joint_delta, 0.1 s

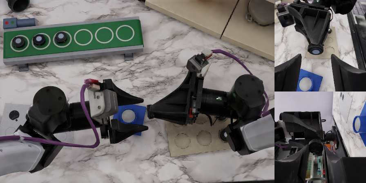R joints 21 113 30 80 -60 88, 258 -26 125, 15 99 -2, -3 -2 -100, 28. L joints -32 95 24 68 48 0, 245 8 128, 18 -98 -5, -98 -18 3, 55. Camera 23 18 853, 35 0 -94, 3 -100 1

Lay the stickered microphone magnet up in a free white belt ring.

R499503511510497507489 L488508517526485491501
